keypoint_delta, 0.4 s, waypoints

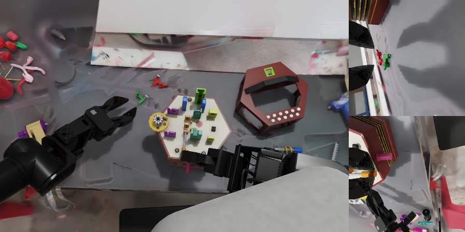R 27 765 139, -60 76 26, -76 -64 10, 11. L -139 862 319, 54 58 61, -70 -9 71, 31. Camera 914, 0 95 31, 100 0 0

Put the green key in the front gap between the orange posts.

R500500500491492500508507498 L522542524504501497498500503
